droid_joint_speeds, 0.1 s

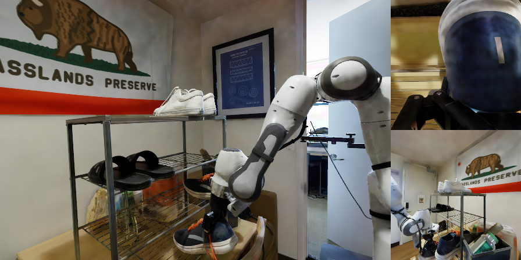R joints 9 10 -1 -142 -2 167 11, 532 79 167, 24 2 -97, 2 100 3, 80. Camera 141 700 608, 60 -80 -5, -80 -60 -3

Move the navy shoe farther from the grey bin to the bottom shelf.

[0.50, 0.47, -0.55, 0.07, -0.21, 0.88, 0.31, 0.54]
